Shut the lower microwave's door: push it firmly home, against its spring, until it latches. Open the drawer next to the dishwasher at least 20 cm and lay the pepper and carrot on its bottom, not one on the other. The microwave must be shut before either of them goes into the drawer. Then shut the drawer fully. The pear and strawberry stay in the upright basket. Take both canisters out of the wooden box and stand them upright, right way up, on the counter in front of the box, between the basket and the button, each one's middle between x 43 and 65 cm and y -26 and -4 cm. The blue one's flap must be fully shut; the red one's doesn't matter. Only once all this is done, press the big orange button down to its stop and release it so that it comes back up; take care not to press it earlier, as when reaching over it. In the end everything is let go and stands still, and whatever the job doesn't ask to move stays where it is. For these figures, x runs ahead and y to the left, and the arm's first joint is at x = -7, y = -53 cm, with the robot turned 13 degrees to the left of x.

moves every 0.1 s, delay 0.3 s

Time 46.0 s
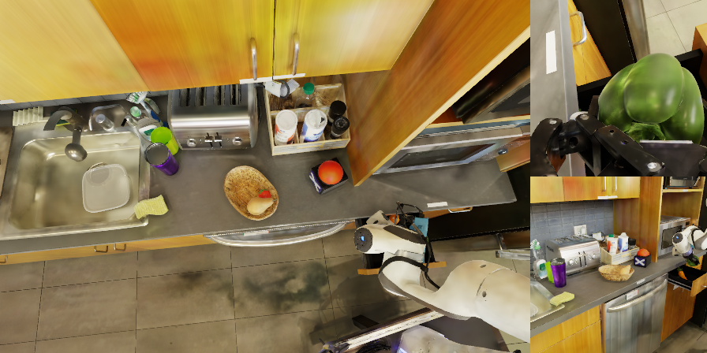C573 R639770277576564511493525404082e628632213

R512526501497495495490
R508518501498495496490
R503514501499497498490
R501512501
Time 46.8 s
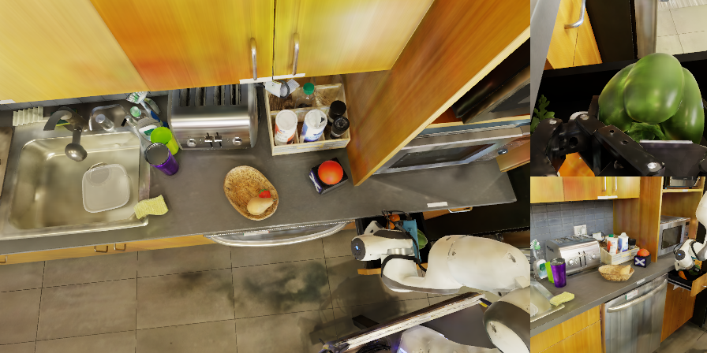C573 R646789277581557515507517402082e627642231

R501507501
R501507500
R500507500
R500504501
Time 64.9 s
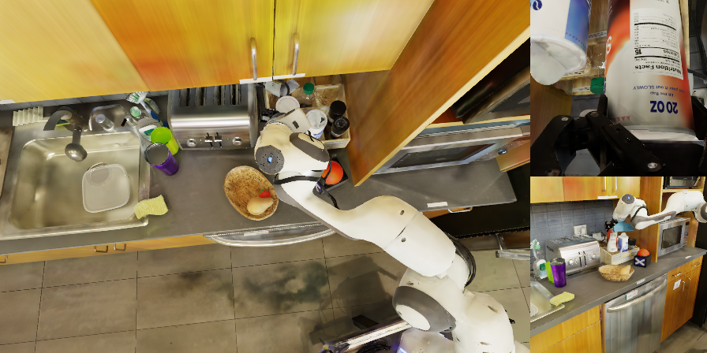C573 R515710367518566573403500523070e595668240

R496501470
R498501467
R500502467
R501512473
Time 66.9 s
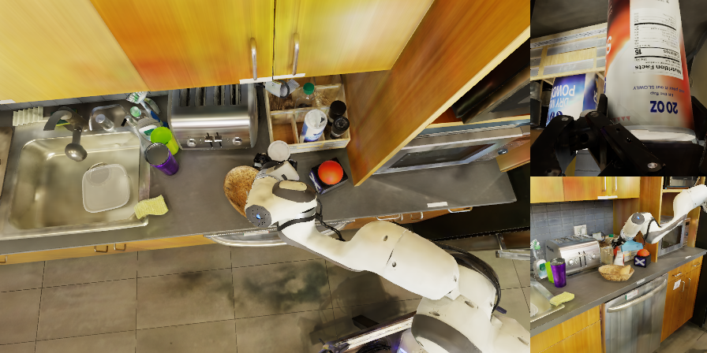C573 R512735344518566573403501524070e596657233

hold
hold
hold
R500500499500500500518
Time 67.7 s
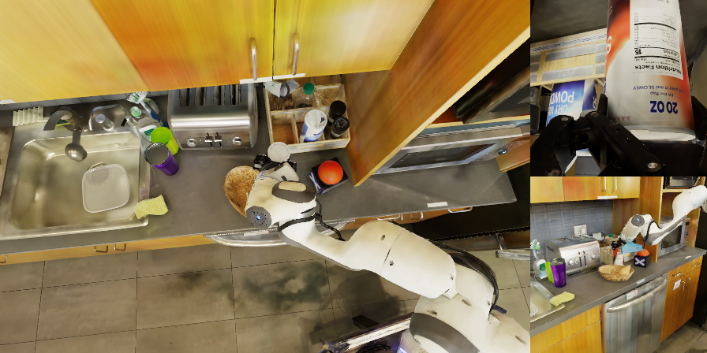C573 R512736343518566573403500524076e596656232

R523479508497500500500
R531499517497500500500
R530503517497500501500
R528503514497500501500
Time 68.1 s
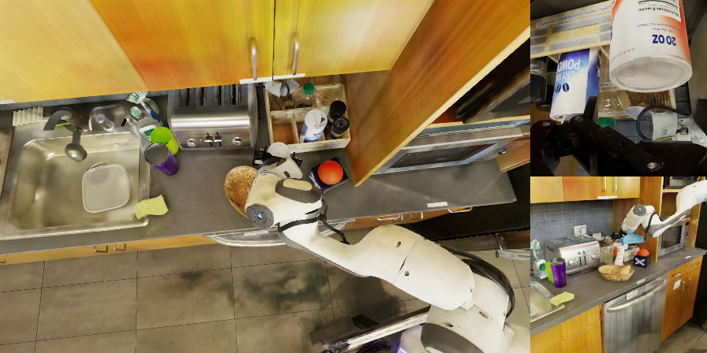C573 R518721346518566573403500524087e601651230

R528502515
R529508516497499500500
R527515514497499500500
R521524512497500501500
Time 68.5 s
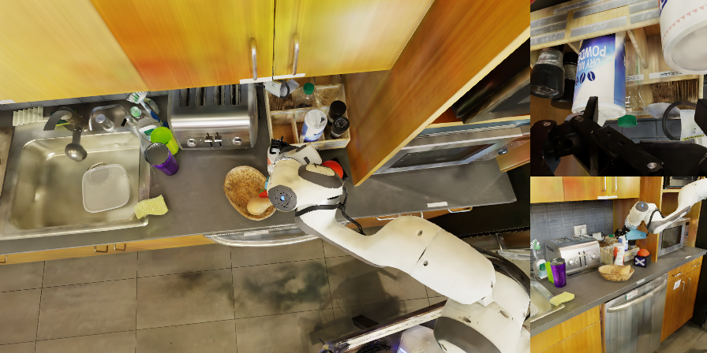C573 R531721354518568571403500524087e606649232

R517528511
R512524517498500501500
R509515522
R506507520
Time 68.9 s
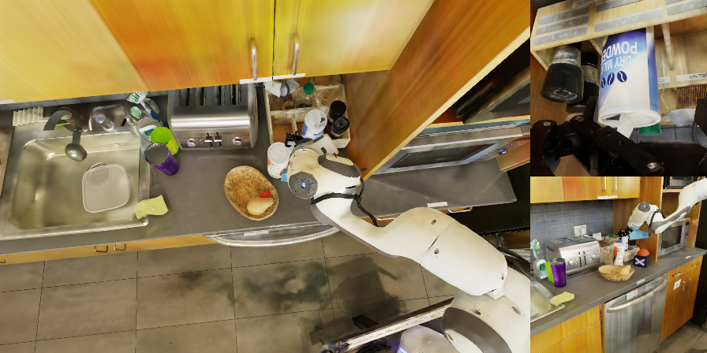C573 R540730359517570569403500524087e609650235

R502507515
R501506512
R502504513
R502504511
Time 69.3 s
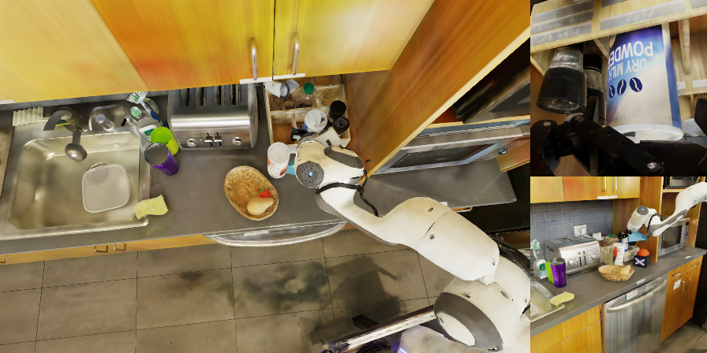C573 R543732367517570569403500524087e609654239

R501504508
R501504507
R501504507
R501504508
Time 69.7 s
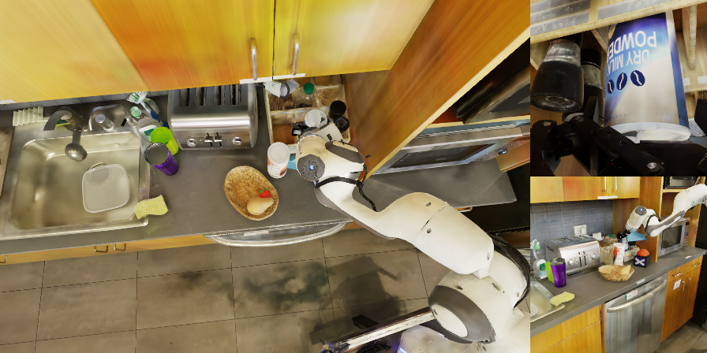C573 R544733371517570569403500524087e609656241

R500505507
R500504504
R499503501
R499503500
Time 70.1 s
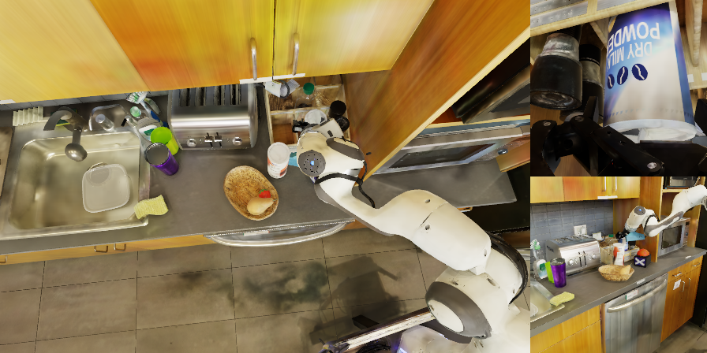C573 R544733373517570569403500524087e609658242

R499503499
R500503499
R500502500
hold
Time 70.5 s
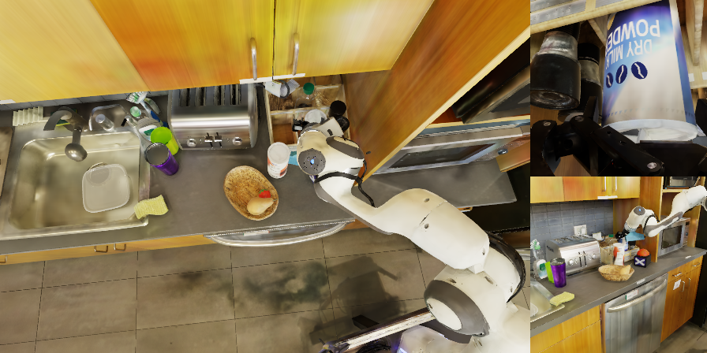C573 R544733374517571569403500524087e609659242

hold
hold
hold
R500501500500500500460
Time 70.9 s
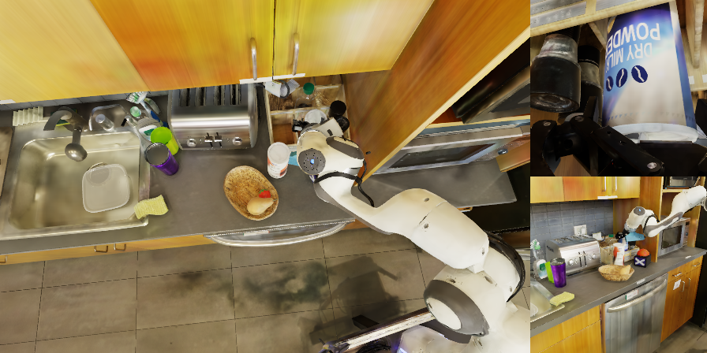C573 R544734374517571568403500524087e609659243

R500500500500500500460
R500500500500500500460
R500500500500500500460
R500490499500500500460
R500480499500500500460
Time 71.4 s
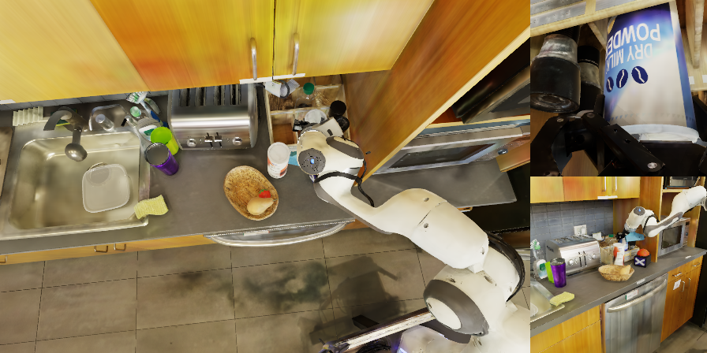C573 R544734374517571569403500524070e609659242

R501464499500500499460
R501457499
R500456497
R500457496
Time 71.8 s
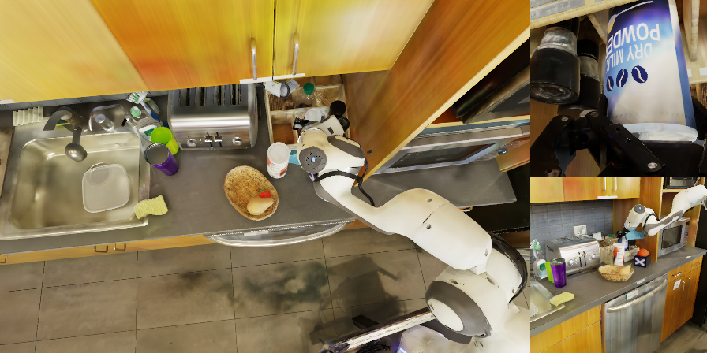C573 R544725374517571568403500524070e609656241

R501474498
R501490499
R500503501
hold
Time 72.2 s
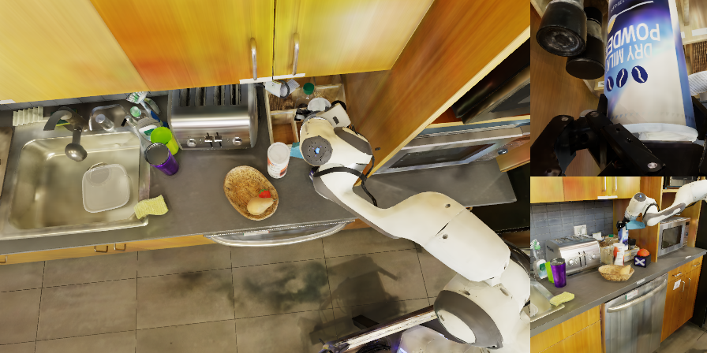C573 R544711372517571568403501524070e610653238

R501494501
R501495500
R501498500
hold
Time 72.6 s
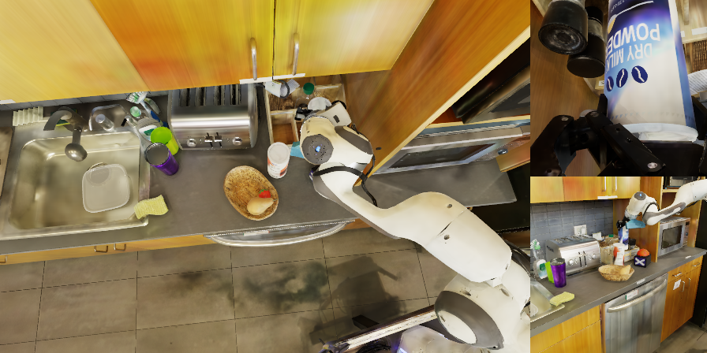C573 R544712373517571568403501524070e610653238

hold
hold
hold
hold
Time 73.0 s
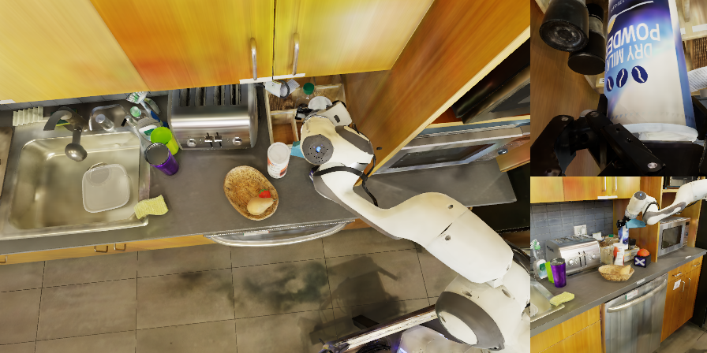C573 R544711372517571568403501524070e611651236

hold
R496493487
R493487474
R492486464
R494490465
R493497468
R492499467
R491500465
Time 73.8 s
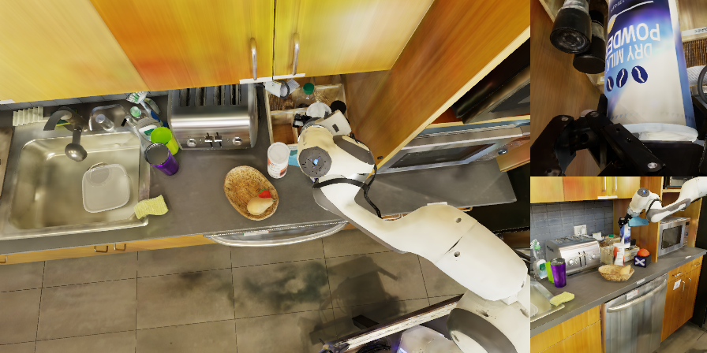C573 R541706361517570569403501524070e612646230

R492501465
R492502466
R492502466
R491501466
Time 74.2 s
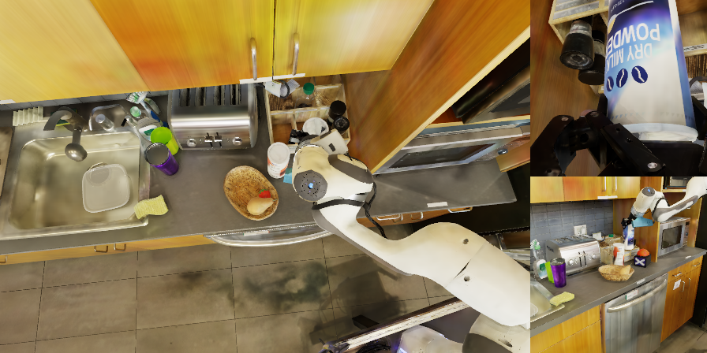C573 R538706347517571568403501524070e613640222

R491500467
R491503467
R492505467
R494516474
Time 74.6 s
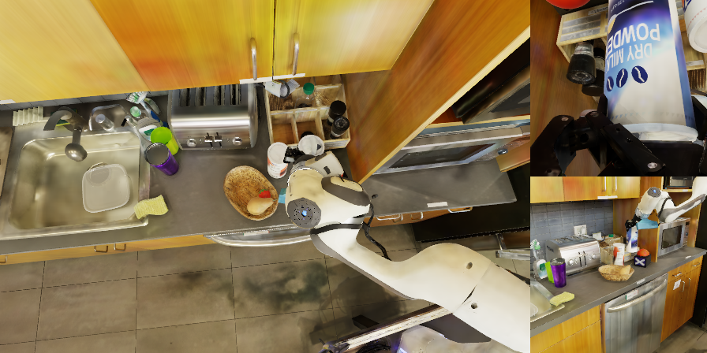C573 R533706331517571569403500524070e614636214

R497525482
R499534494
R498535500
R499532502
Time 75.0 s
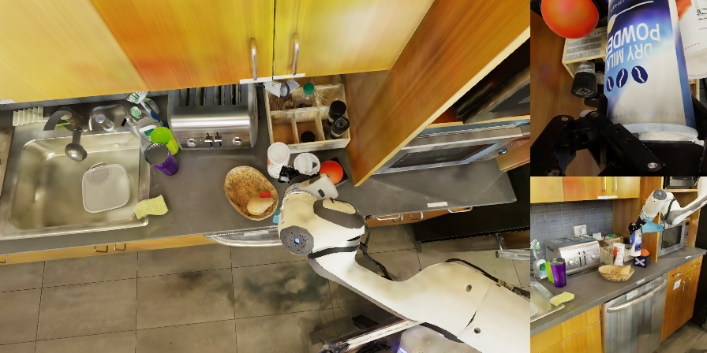C573 R531712321518571568403501524070e614634212

R499528501
R499520499
R499516500
R499514500
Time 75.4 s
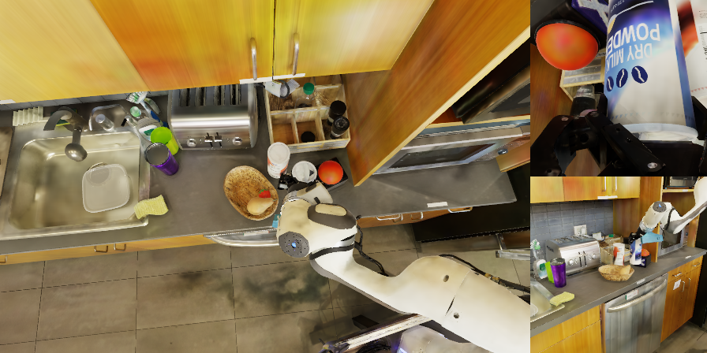C573 R531726321517571568403501524070e612636215

R499513500
R499510501
R499508500
R499508500
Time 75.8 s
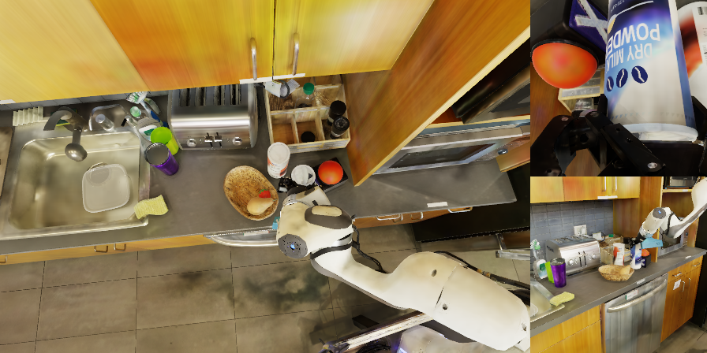C573 R531732321517571568403501524070e611638216

R499508500
R499507501
R499507500
R499505500
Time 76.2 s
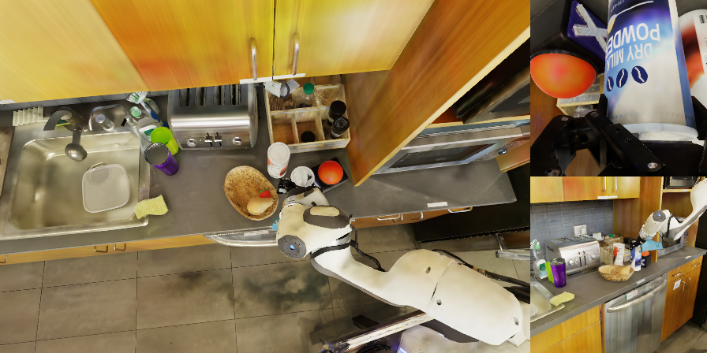C573 R531735321517571568403501524070e610638218

hold
hold
hold
hold
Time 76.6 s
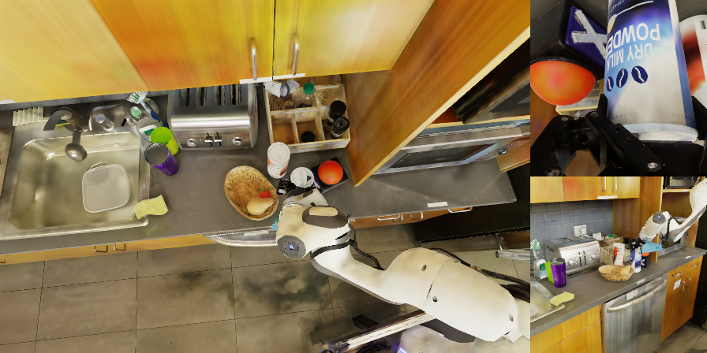C573 R531737321517571568403501524070e610639218

R500499500500500500518
R500499500500500500518
R500483500494494501518
R500467499488489501511
R505468501485487502500
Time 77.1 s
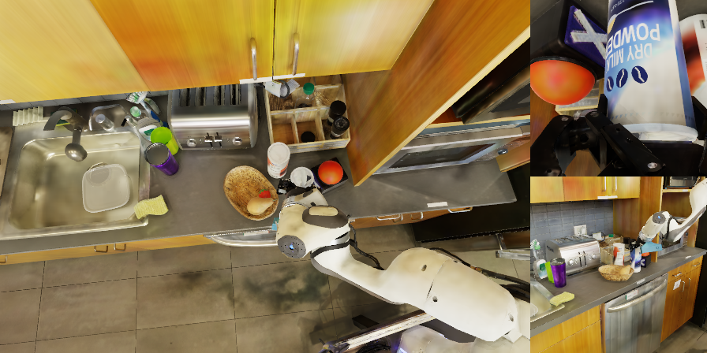C573 R531737321517571569403500524076e611638217

R506485501485487501500
R504500502484486502500
R507496505485486502500
R514496503489490501500
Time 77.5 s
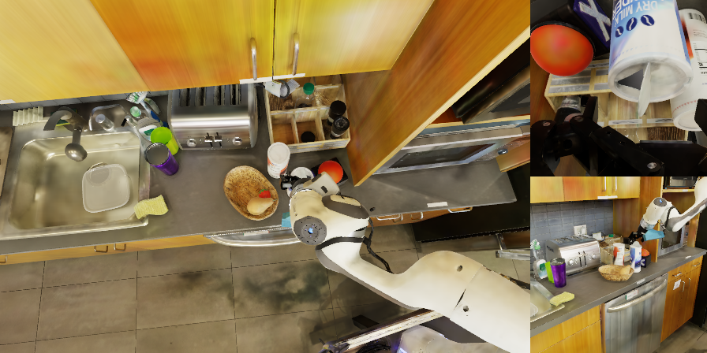C573 R532725323503583555400502503087e617635215

R520501501492493501500
R523507500495497500500
R520507500
R512506498
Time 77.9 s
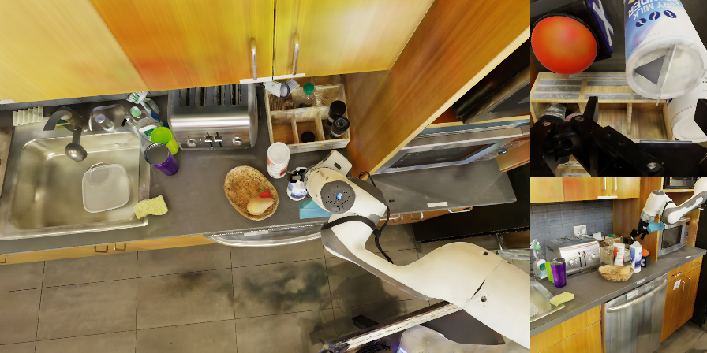C573 R537723325497590543401501490087e620634215

R508508498
R509509500
R507510500
R504507499
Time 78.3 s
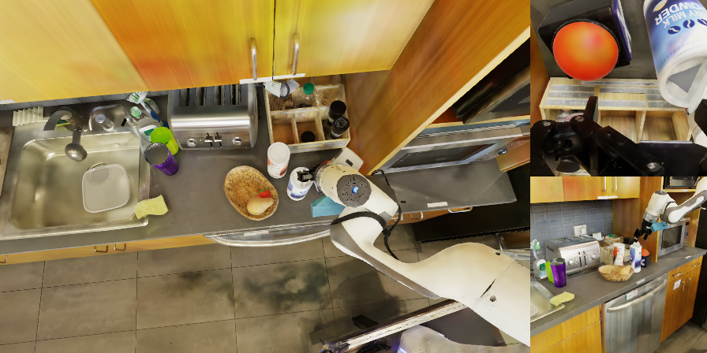C573 R544725325496591542401501489087e622633214

R502507499
R502508499
R502510499
R501510500
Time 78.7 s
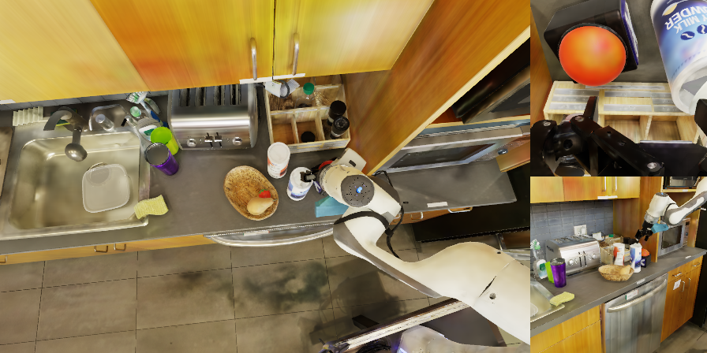C573 R546728325496591542401501489087e623633214

R500507500
R500504500
R500503499
R500503499
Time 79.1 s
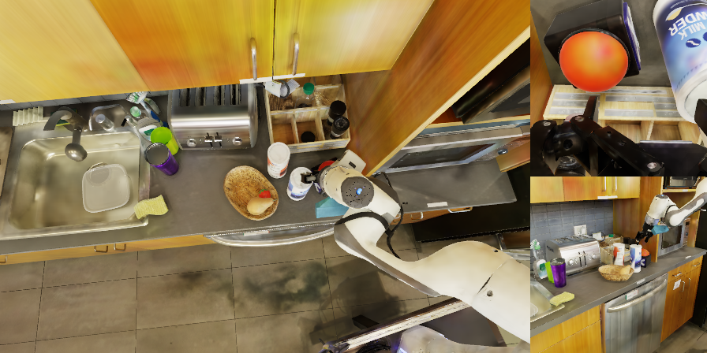C573 R546730325496591542401500489087e623633214

R500503499
R500503499
R500503499
R500502499
R500502499
R500502499
R500502499
R500502499
R500502499
R500485499
R500467499
R500470499
R501487499
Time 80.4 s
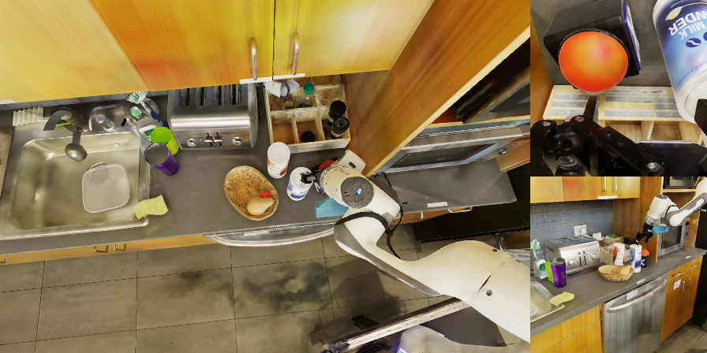C573 R546730325496591542401500489087e623633214

R500504500
R500500503
R500494501
R500496500
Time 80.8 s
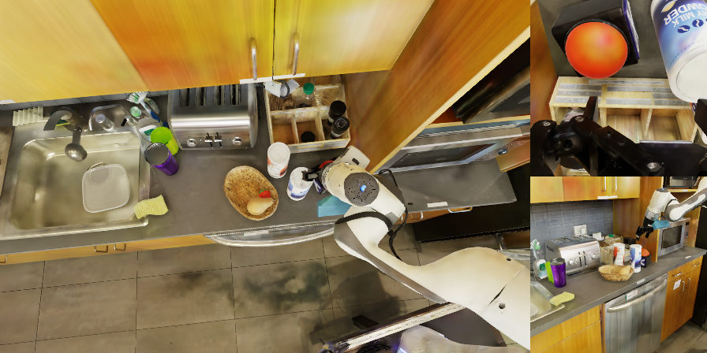C573 R546724325496591541401500489087e623632211

hold
hold
hold
R510500505496505501460
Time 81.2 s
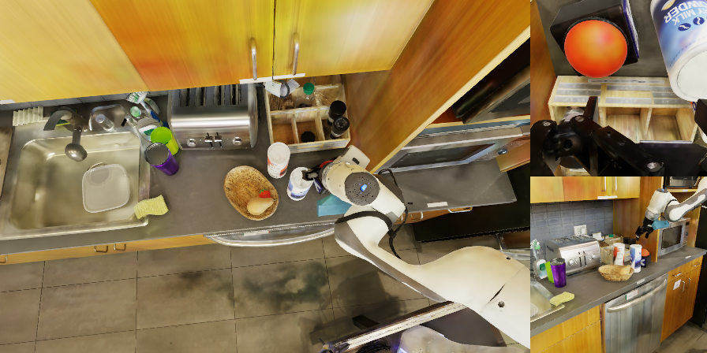C573 R546722325496591541401501489087e623632211

R519501510491510501460
R524503514488512500460
R520505514488512500460
R517513511491511500460
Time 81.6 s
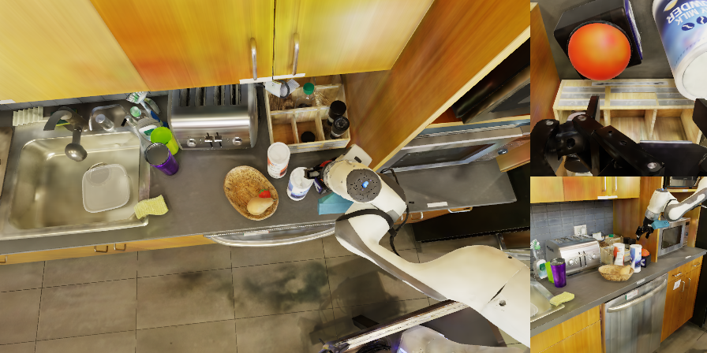C573 R552723328499594534400499499070e623633215

R516518509492509500460
R508526504495505501460
R502525503498502501465
R499517501500500500475
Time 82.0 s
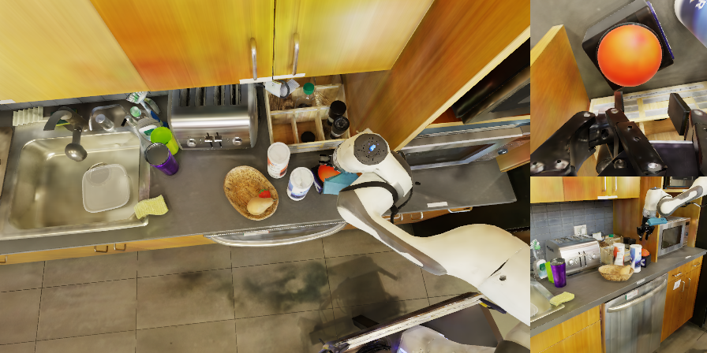C573 R559729332503598521401500514031e623636221

R500514500501501499484
R500512501501501500494
R500514500
R501511501
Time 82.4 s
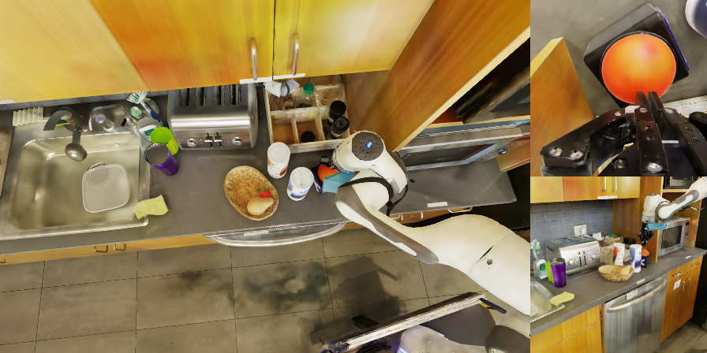C573 R560737332503598520401500515000e623638225

R500507501
R499507501
R499509501
R500508501
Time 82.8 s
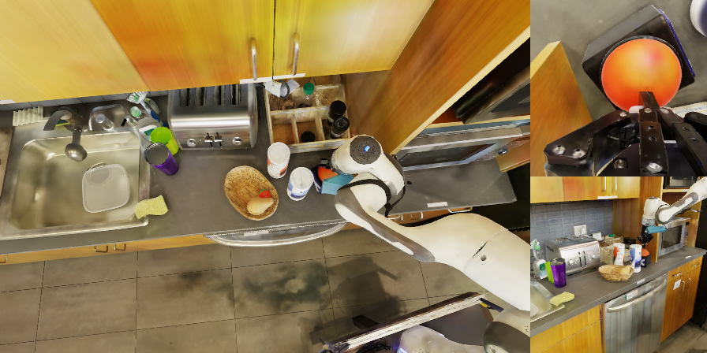C573 R560740332503598520401500515000e622639225

R500507500
R500505500
R500504500
R500504500
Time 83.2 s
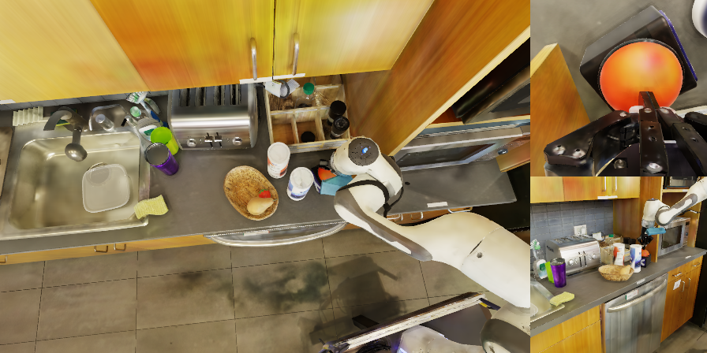C573 R560743332503598520401500515000e622639226

R500504500
R500503500
R500503500
R500503500
R500503500
R500503500
R500503500
R500503500
R500503500
R500503500
R500484499500500500540
R500464498500500500540
R502449485499500500540
R503450472499500499540
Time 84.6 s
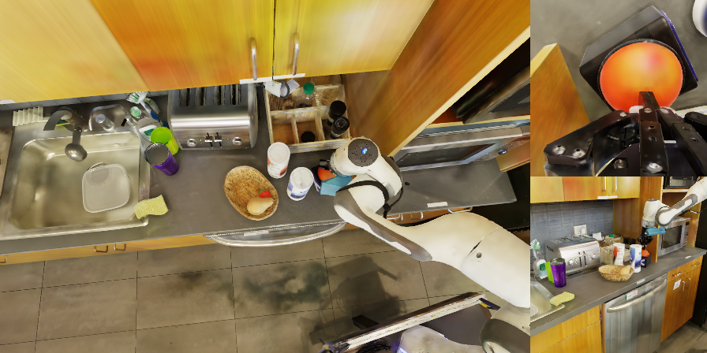C573 R560740332503598521401500515008e623637223

R503459463500500500540
R504462461500500500540
R503478475499500500540
R501494492499500500538
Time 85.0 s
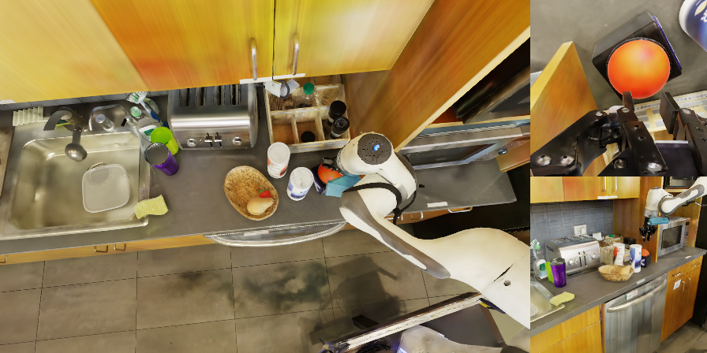C573 R560722324503598521401500515040e624633214

R499506504500499501529
R500502503500499500520
R501496499500500500511
R500497498
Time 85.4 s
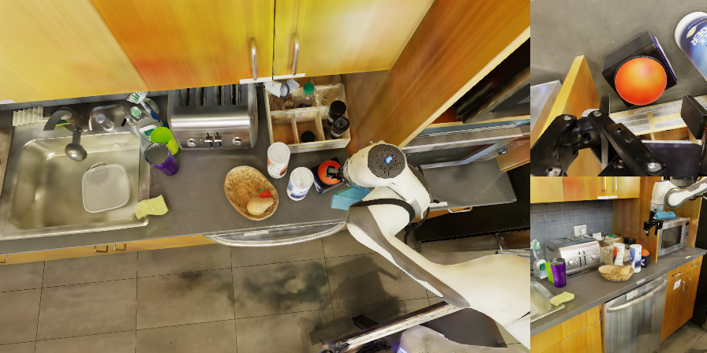C573 R561717318503598520401500515077e626630206

hold
hold
hold
hold
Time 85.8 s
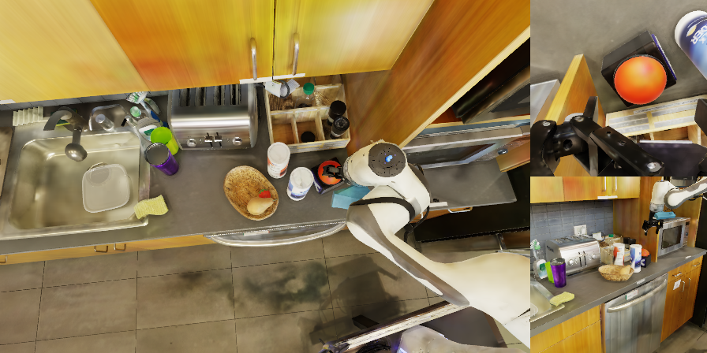C573 R561716317503598520401500515088e626630207

hold
hold
hold
hold
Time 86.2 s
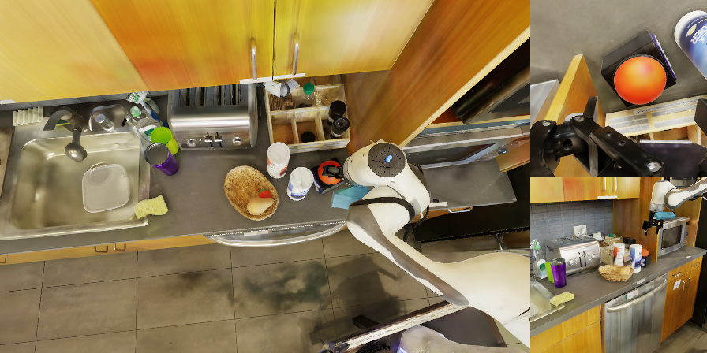C573 R561716317503598520401500515088e626630207

hold
hold
hold
hold
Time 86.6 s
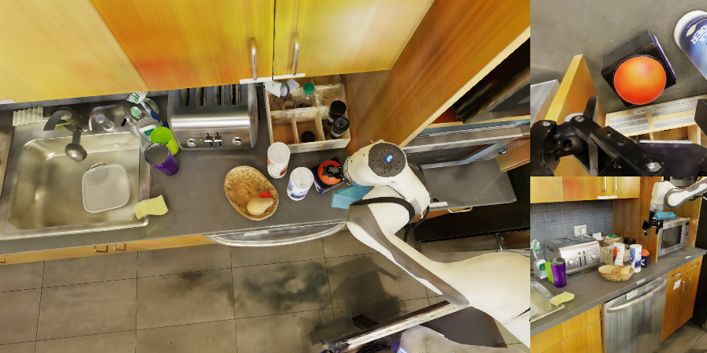C573 R561716317503598520401500515088e626630207

hold
hold
hold
hold
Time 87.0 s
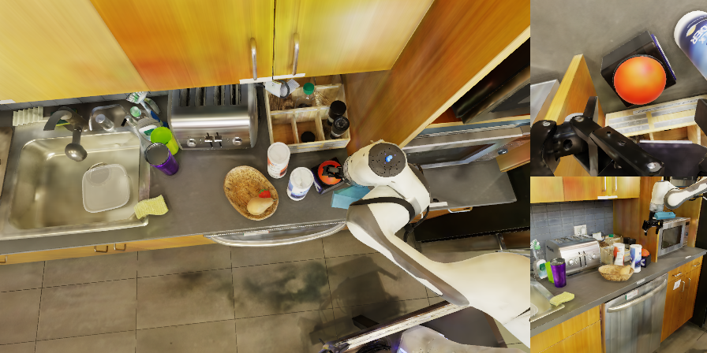C573 R561716317503598520401500515088e626630207

done
